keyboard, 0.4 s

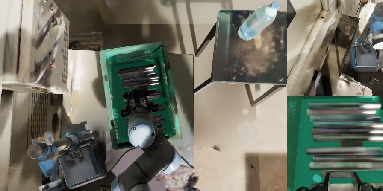R -35 974 77, -5 94 35, 99 0 15, 40. L -369 593 -355, -16 88 45, 94 0 34, 88. Camera 1020, -2 99 11, 100 2 0

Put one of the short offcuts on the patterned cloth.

R> d6 r84 s48 x25
